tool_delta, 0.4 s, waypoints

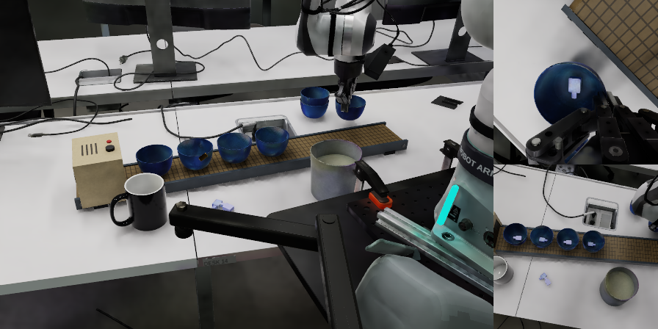R 277 587 1215, 7 99 15, -49 17 -86, 4. Camera 667, 0 54 84, 100 0 0

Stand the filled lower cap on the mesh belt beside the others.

R501560462500497470496
